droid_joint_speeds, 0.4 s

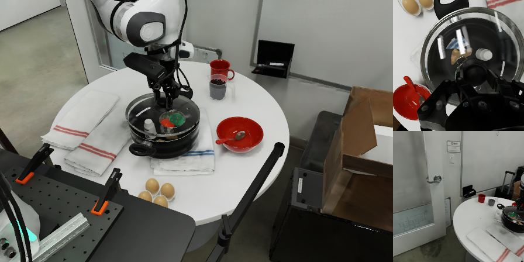R joints 15 41 -21 -116 27 147 -6, 554 -69 169, -10 4 -99, 34 94 0, 46. Camera -128 -437 753, 69 25 -68, 35 -94 1

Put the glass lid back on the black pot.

[-0.02, -0.01, 0.07, -0.12, 0.05, 0.26, -0.04, 0.93]
